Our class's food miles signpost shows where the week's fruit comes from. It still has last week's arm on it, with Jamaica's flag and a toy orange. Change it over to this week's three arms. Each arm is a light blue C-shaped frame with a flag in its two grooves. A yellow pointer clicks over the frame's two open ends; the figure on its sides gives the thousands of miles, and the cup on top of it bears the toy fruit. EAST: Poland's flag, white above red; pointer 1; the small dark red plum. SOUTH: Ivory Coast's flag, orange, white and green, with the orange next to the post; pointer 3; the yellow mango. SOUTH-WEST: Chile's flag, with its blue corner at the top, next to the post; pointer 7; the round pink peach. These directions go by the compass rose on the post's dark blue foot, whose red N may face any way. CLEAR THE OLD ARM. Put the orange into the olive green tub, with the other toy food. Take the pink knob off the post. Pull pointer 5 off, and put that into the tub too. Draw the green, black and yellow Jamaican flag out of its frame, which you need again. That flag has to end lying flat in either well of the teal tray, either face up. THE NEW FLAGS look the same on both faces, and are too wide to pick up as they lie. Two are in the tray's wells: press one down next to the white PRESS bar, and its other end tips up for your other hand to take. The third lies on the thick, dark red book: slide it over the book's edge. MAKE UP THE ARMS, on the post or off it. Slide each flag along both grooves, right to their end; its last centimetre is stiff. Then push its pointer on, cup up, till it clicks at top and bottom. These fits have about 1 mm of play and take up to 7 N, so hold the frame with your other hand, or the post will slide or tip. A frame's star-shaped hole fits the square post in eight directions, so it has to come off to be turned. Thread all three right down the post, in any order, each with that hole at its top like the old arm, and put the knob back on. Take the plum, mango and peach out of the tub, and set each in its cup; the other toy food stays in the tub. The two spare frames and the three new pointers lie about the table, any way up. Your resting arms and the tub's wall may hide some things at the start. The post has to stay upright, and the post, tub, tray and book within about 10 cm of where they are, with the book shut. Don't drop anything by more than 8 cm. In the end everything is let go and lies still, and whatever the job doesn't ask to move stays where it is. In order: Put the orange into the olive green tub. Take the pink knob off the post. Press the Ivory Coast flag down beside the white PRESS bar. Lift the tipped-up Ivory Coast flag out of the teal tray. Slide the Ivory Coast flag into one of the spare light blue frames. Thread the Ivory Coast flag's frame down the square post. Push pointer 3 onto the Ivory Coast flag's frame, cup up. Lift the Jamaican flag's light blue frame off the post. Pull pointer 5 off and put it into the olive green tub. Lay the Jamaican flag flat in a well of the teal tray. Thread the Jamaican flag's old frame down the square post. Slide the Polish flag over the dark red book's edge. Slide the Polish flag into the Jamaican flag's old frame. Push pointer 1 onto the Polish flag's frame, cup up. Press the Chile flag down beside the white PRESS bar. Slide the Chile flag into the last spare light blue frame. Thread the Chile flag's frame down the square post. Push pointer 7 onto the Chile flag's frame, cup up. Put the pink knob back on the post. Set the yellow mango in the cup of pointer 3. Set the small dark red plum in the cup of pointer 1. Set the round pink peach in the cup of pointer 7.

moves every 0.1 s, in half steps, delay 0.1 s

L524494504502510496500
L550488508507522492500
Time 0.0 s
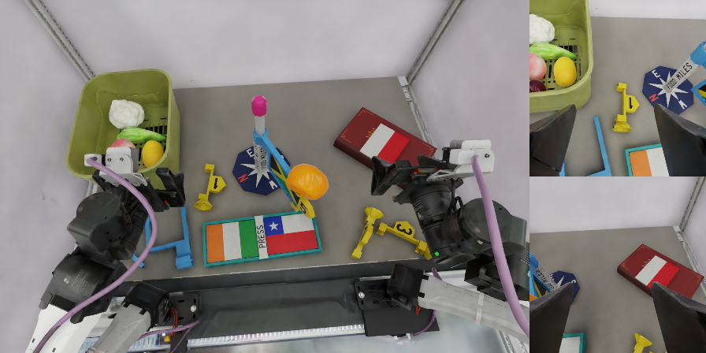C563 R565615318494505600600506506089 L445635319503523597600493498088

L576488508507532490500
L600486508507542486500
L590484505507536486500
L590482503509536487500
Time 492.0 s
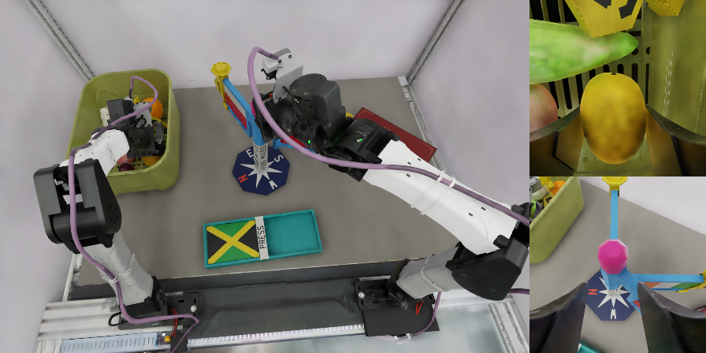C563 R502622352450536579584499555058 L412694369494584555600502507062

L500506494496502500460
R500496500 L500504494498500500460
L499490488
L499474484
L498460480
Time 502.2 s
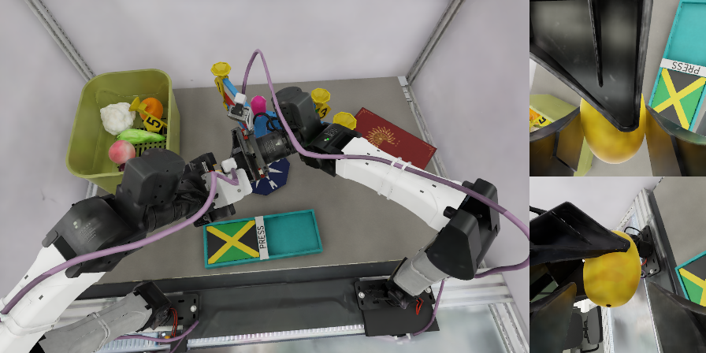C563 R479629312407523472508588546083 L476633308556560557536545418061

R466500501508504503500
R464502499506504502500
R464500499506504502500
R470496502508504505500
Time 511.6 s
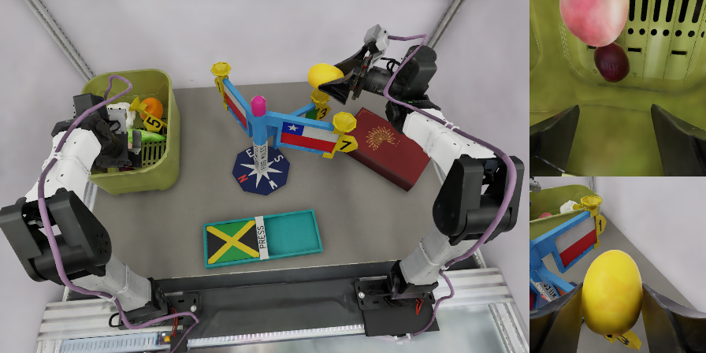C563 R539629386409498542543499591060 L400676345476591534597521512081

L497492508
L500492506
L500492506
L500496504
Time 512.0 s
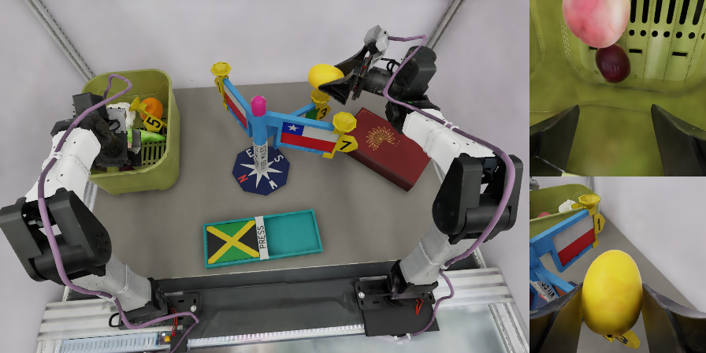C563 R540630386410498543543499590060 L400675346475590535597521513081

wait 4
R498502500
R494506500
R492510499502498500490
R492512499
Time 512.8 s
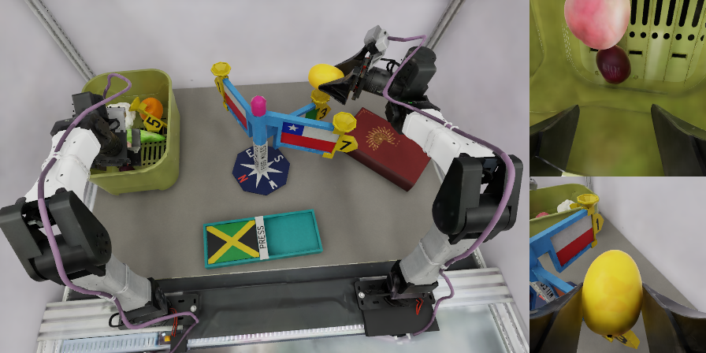C563 R540630386410498544544499590060 L400675346475590536597521513081

R494518502
R494522502
R494524504
R496524504
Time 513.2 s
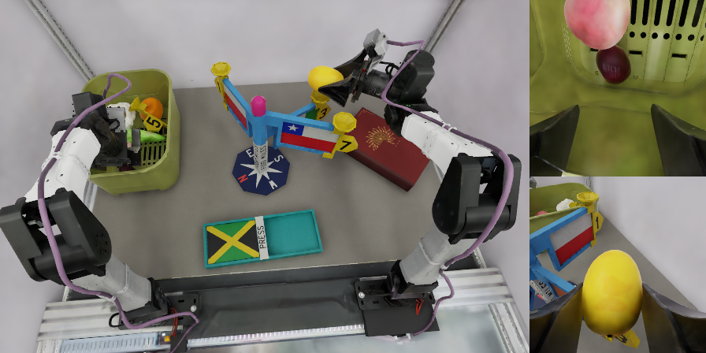C563 R540632386410497544544498590060 L400675346475590536597521513081

R496524504
R496524502498498500490
R494524502
R496520502
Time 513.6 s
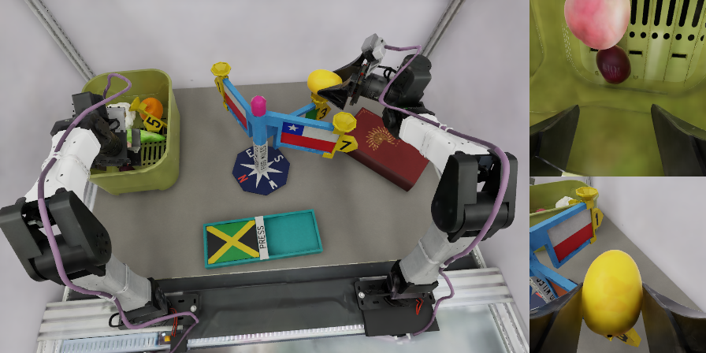C563 R540635386410498544544498590060 L400675346475590536597521513081

R496514502
R496510502
R496506502
R496508502
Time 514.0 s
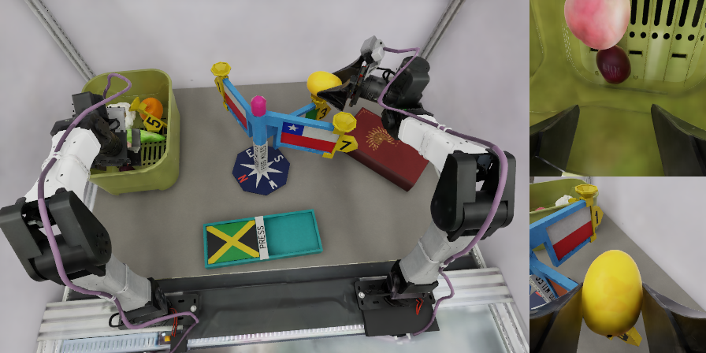C563 R540636386410498544544498590060 L400675346475590536597521513081

R496508500
R496508500
R496504500
R496502498
R496500498
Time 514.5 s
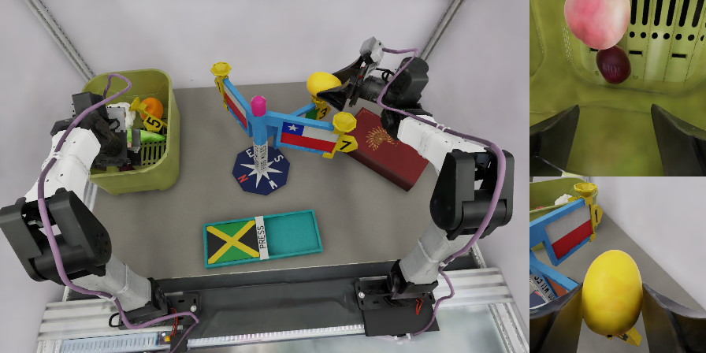C563 R540637387410498544544499590060 L400675346475590536597521513081

hold
hold
hold
hold
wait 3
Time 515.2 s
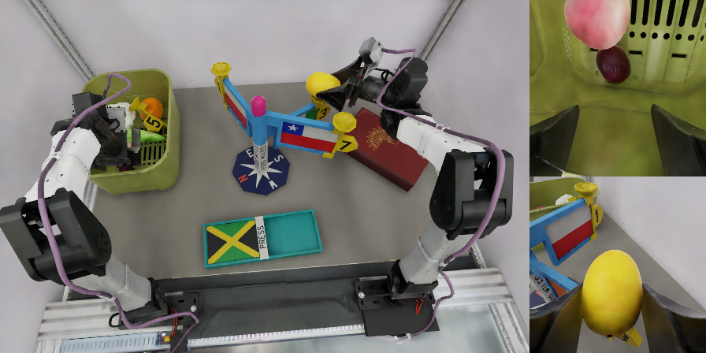C563 R539637387410498543543499590060 L400675346475590536597521513081

hold
R500498500498500500524 L500500500500500500491
R500498500500500500524 L500500500500500500491
R500498500500500500523 L500500500500500500493
hold
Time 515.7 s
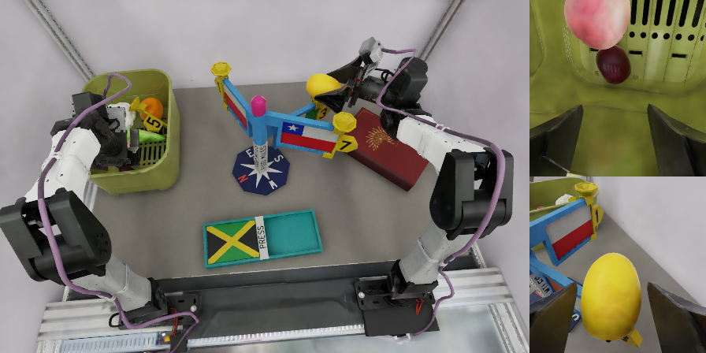C563 R539637387410498543543499590082 L400675346475590536597521513073

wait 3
R511498491500498500500
R521498482500494500500
R544498473 L502500500
R565498465502496500500 L502500500502500498500
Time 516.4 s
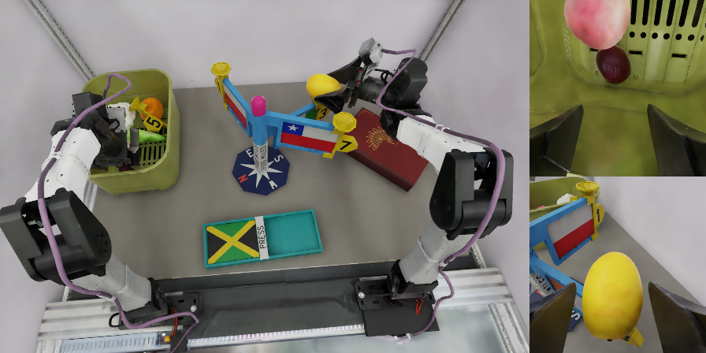C563 R540638385409499542542500591083 L400675346475590536597521513073

R581490466504502500500 L507494509504502494500
R581478466506504500500 L511488515505504490500
R552470472508502499500 L512472533507506486500
R528472478508498499500 L512456547509508481500
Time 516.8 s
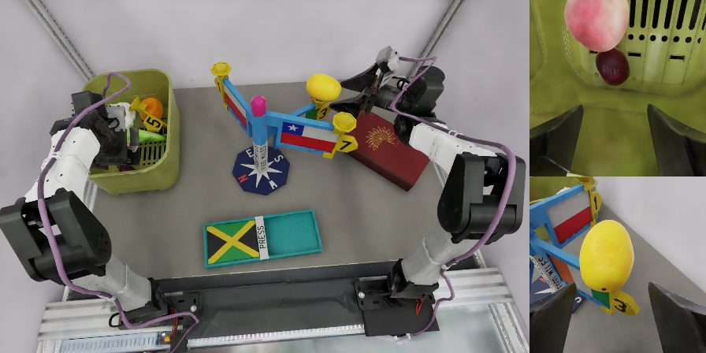C563 R552640383411499545545501589083 L400672349477589539597520513073

R511480483506496500500 L504486532496502472500
R509488487 L496526504478496466500
R507488488 L490560473467492465500
R507488488 L491570457462490467500
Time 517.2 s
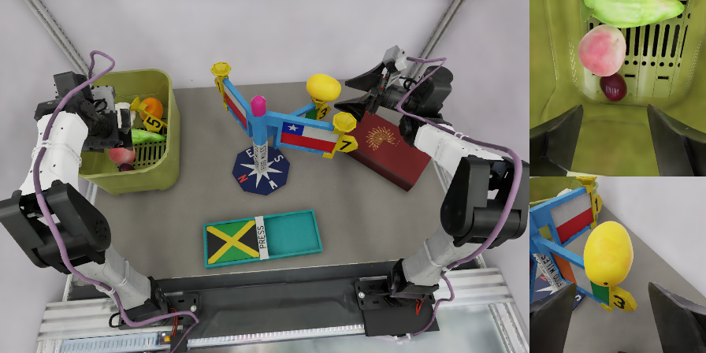C563 R552639381410498544544500590083 L396669357484590541598510514073

R509490491 L497556454466490473500
R508488495 L503534464476492478500
R504490496 L506526468481494483500
R500494498 L508524469483494485500
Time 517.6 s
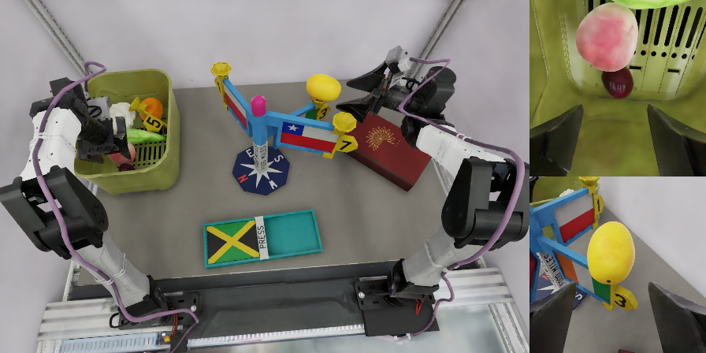C563 R553638380410498543543499590083 L394674353490595531598505518073

L507526466483494487500
L504528468483494487500
L504528470483496487500
L506526472485496487500
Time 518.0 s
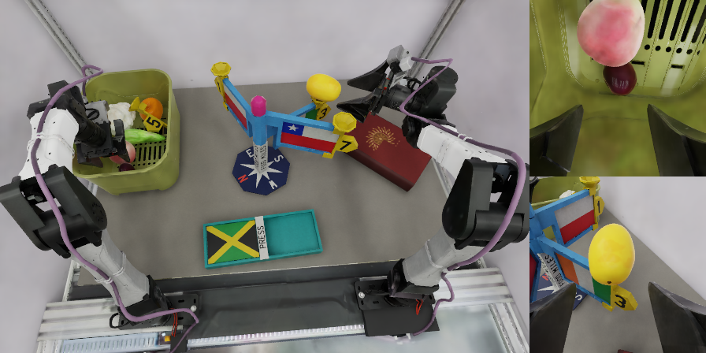C563 R553637380410498543543499590083 L393676351492596527598503521073

L506526472485496487500
L508520477487498489500
L510518479489498489500
L511516481489498491500
